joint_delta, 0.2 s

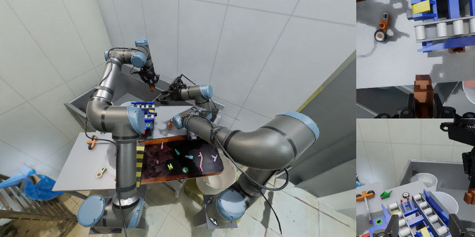R joints -60 -99 -112 -1 122 -17, 564 25 368, 39 82 -42, 90 -43 0, 65. L joints -93 -135 -33 -103 84 181, 767 98 290, -5 -8 -100, 9 99 -8, 24. Camera -92 -51 951, 63 -4 -77, -4 -100 2

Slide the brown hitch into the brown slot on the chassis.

R500500500500500500499 L498521397605553432476
